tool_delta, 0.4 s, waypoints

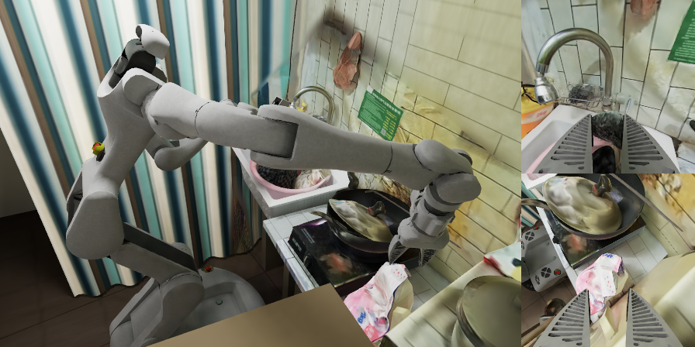R 369 716 657, 3 97 26, 99 0 -12, 65. L 176 729 1414, 70 43 57, 63 0 -78, 50. Base. Camera 1021, 0 56 83, 100 0 0

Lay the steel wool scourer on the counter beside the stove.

R500500500500500500502 L443614446481492511458 B500500500
